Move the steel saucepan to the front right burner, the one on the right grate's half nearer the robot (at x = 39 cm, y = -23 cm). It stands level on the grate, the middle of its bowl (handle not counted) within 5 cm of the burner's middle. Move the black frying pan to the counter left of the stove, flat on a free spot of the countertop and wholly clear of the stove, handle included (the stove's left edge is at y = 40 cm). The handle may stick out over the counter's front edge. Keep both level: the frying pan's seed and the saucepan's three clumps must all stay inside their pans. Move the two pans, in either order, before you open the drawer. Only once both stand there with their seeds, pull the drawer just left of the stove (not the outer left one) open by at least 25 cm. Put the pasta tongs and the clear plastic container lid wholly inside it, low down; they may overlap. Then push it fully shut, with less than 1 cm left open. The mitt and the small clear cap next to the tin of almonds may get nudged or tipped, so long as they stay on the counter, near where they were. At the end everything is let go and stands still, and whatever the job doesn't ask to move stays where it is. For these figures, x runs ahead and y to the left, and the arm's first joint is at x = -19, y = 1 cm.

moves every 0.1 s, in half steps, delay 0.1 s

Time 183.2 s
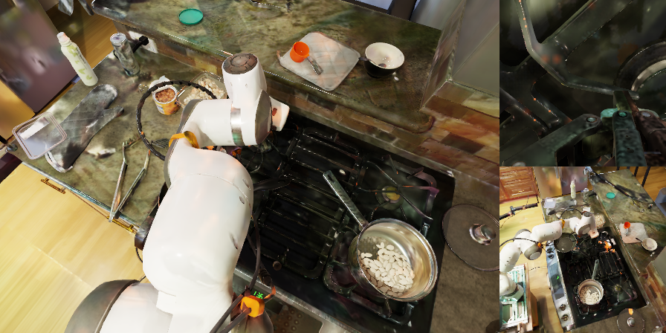C563 R519681359520598507465500594001e485589239

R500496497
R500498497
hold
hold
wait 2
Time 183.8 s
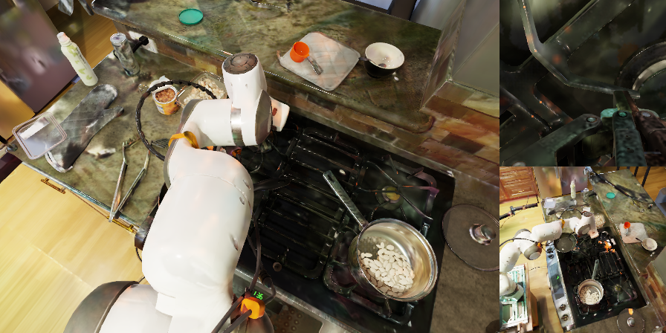C563 R519681359520598507465500594001e485588238

hold
R496474499500500500537
R490448496500500500537
R475434494500498500534
R459432489497494500525
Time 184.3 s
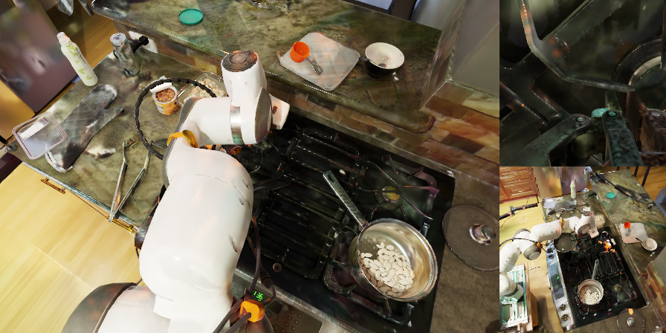C563 R518676360520598509465498593022e484587237

R427450482494486500516
R401470479492480500507
R366494474492470500500
R342508469490462498500
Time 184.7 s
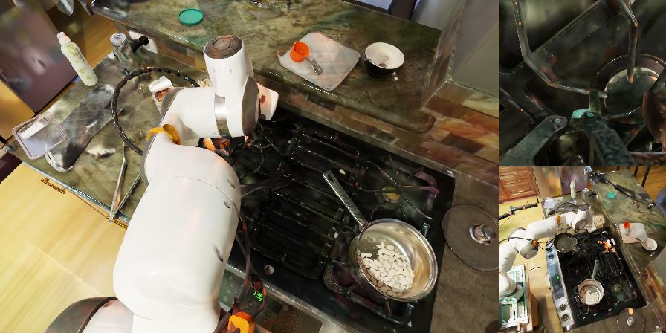C563 R504669359517598511456497590038e481582234

R331516463493458496500
R329518465496454496500
R332518459499454496500
R337516455500452494500
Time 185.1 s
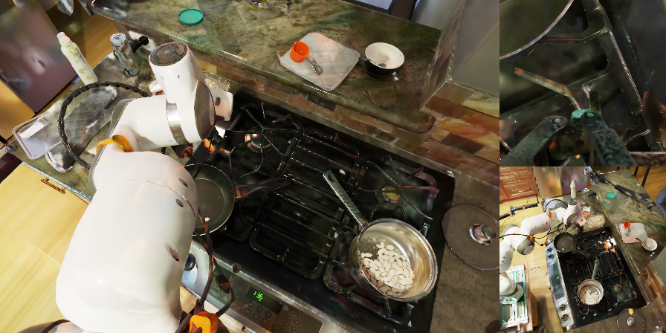C563 R475672355513598512436499577038e474578231

R341514448500452494500
R343512444500452494500
R347512439503454494500
R350514437503456494500
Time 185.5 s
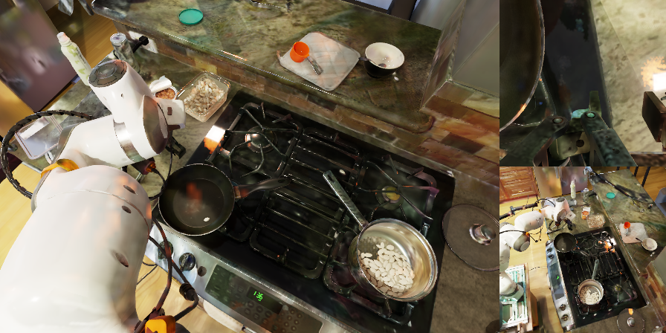C563 R447675348510598515419499559038e468574227

R369516440503460494500
R386518446503464494500
R420514460504474496500
R445512472504480496500
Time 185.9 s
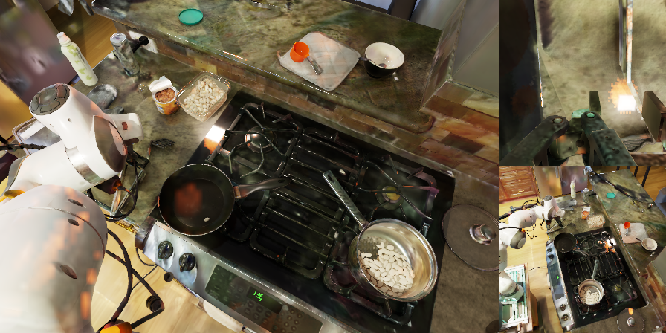C563 R425678338507598517409499542038e464571223

R478506488504488496500
R497500500501494496500
R508496506
R508496509
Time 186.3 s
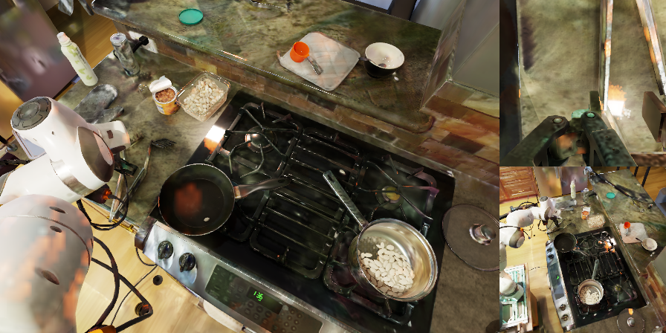C563 R421679335506598518407499537038e462571222

R508496509
R508496509
R508496509
R507498507
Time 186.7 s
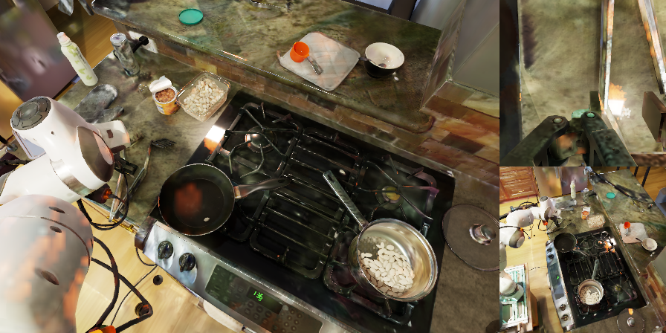C563 R422679336507598519407499537038e462571222

R504498507
R501498504
hold
hold
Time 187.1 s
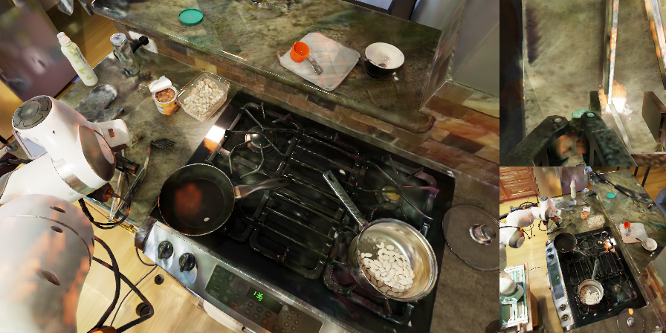C563 R423679336507598519407500537038e462571222

hold
hold
hold
hold
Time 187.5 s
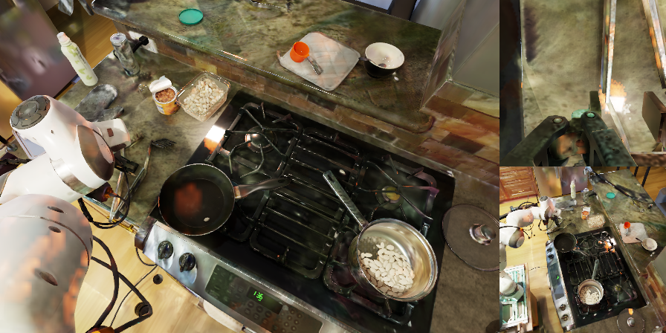C563 R423678336508598519407500537038e462571222

hold
hold
hold
R499504501
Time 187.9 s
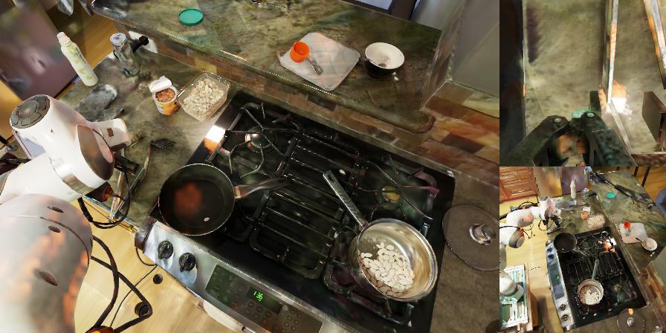C563 R423679336508598519407500537038e462571222

R499504501
R499502501
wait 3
R501524507500498500500
R504548513
R507574521501496501500
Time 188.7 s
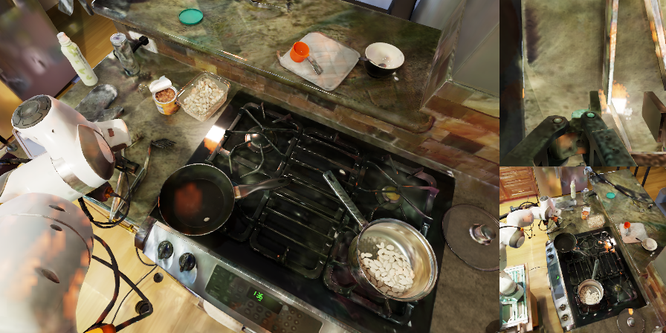C563 R423681336508598518407501537038e462572224

R508592531504494501500
R505586534504494501500
R502572531506494503500
R497542525506494503500
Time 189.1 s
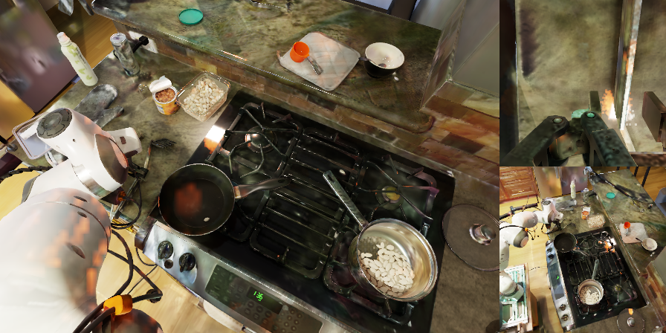C563 R425695339509598517407502535038e462577229

R494516520506496503500
R495500515506496503463
R496494513506496503463
R496496510506496503466
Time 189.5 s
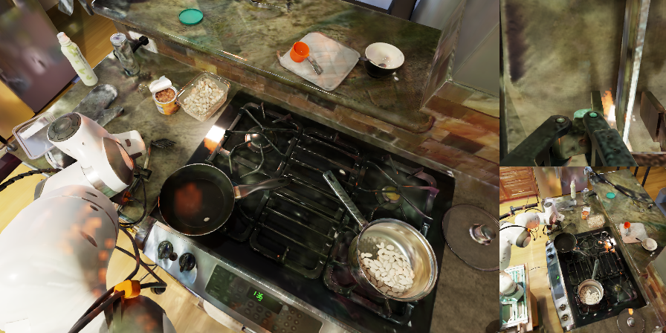C563 R425696340508598517406502535025e462579231

R497498508506496503475
R497498506504498501485
R499500501501498501493
R500500500501500501493
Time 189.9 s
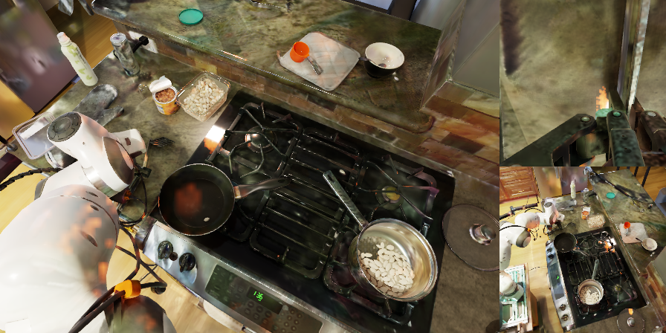C563 R425696341507598519406501534007e462579231

R501500499501500501493
hold
R501500496
R501500496
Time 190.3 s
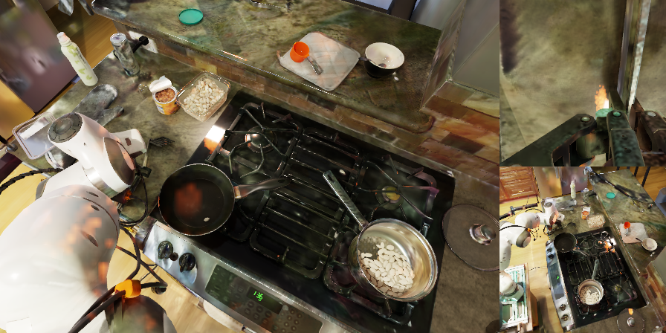C563 R424696342507598520406500534007e462579231

R501500496
R501500496
R501500496
R501500496
R501500496
R501500496
R501500496
R501500496
R501500496
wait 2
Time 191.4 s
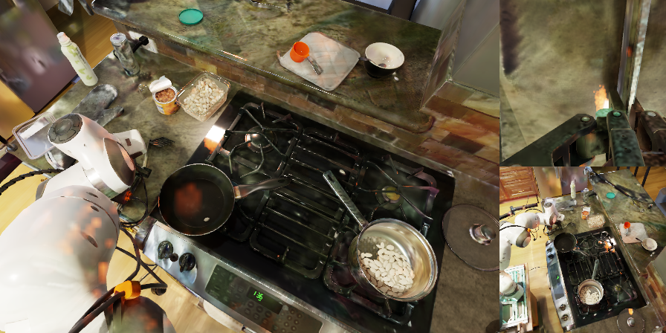C563 R425696341507598520406500534007e462578231

hold
R503474500
R503450500
R521424502500508500493
R538406499499514499493
R575398500497528500493
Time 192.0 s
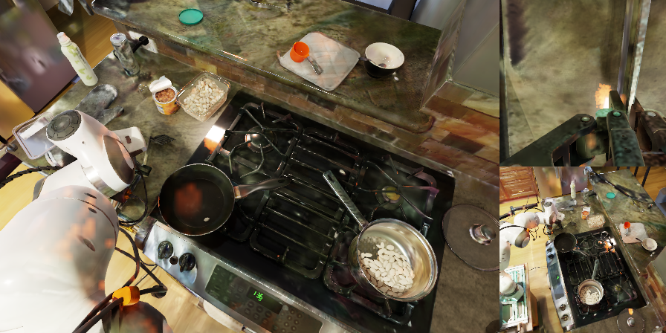C563 R427690342507598521407499536007e463576228

R605398502497540500493
R637408509497558500493
R654420515497568500493
R659436530497578500493
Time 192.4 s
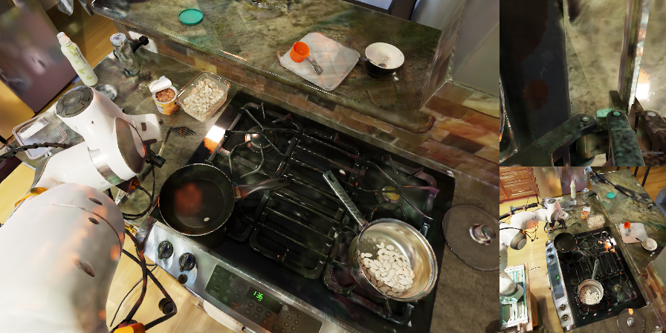C563 R447677343512598518418500557007e467572224

R658446545499584501493
R653460561499584501493
R650470572499582501493
R649482576499572501493
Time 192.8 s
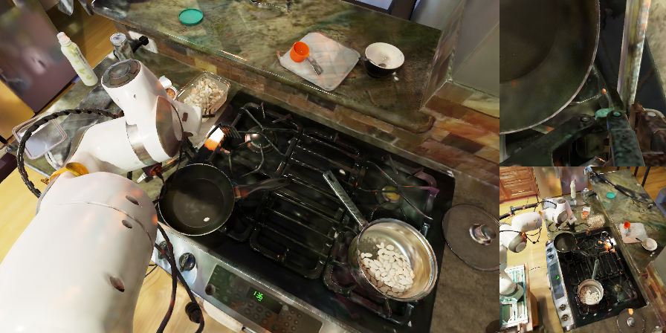C563 R474669348518598511448500586007e471573225

R649490579499562501493
R649494570499542501493
R647494561499524501493
R634500546497506503493
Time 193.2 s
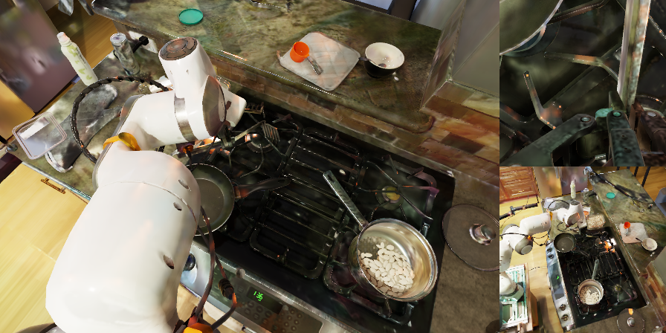C563 R500668355521597507472499596007e477579232

R621504533497492503493
R587518524497486503493
R560530519497486503493
R527542522500488503493
